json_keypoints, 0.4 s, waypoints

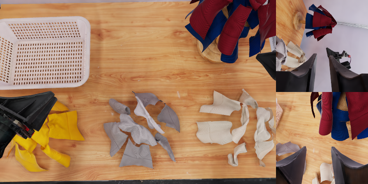R 383 -316 325, 83 40 -39, 29 -90 -32, 46. L 278 194 351, 86 -46 -22, 20 -10 98, 23. Camera 149 1 823, 28 0 -96, -2 -100 0
{"right": {"points": [283.6, -364.7, 371.9, 373.3, -286.3, 335.9, 392.5, -345.9, 314.7]}, "left": {"points": [174.2, 248.3, 377.1, 282.0, 191.5, 371.8, 273.5, 195.7, 329.7]}}

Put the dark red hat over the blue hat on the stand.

{"right": {"points": [277.8, -364.6, 371.0, 365.6, -284.6, 333.7, 385.3, -343.7, 311.8]}, "left": {"points": [174.2, 248.3, 377.3, 282.0, 191.4, 372.3, 273.3, 195.7, 329.4]}}
